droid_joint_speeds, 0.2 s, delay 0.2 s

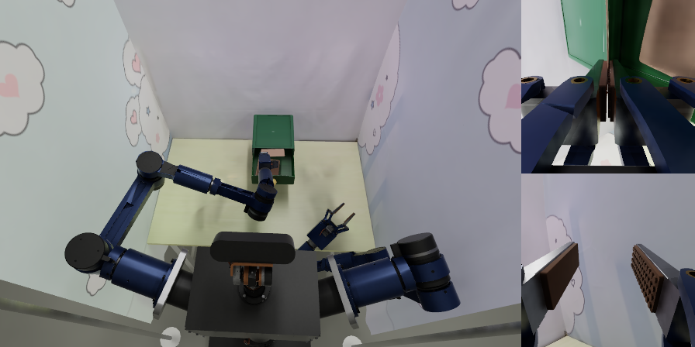R joints 117 -104 46 -50 -146 -40, 312 -330 219, 55 -66 51, -65 -72 -23, 46. L joints -8 92 -84 -43 92 -21, 512 2 284, 81 7 -58, -58 -2 -81, 1. Camera -187 -29 1282, 52 3 -85, 4 -100 -1

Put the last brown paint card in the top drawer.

[0.00, 0.00, 0.00, 0.00, 0.00, 0.00, 0.40, 0.09, 0.00, 0.12, 0.02, -0.13, 0.15, 1.00]
